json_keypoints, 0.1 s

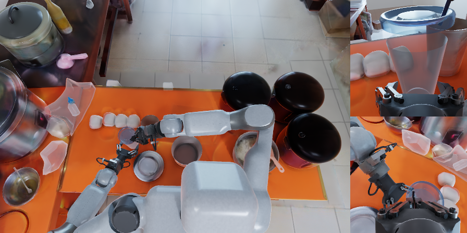R 341 289 208, -2 70 -72, 92 29 26, 4. L 380 319 45, 85 -25 -47, -30 -95 -3, 86. Camera 4 50 1290, 40 1 -92, 3 -100 0
{"right": {"points": [342.5, 205.6, 294.2, 329.4, 285.4, 204.8, 351.7, 292.6, 211.2]}, "left": {"points": [278.8, 349.4, 101.4, 364.4, 268.8, 43.2, 396.4, 369.9, 46.9]}}

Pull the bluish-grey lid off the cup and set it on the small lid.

{"right": {"points": [342.5, 205.6, 294.4, 331.5, 286.1, 205.5, 349.9, 292.0, 210.8]}, "left": {"points": [279.6, 348.7, 103.9, 365.3, 267.5, 46.4, 397.8, 369.2, 50.3]}}
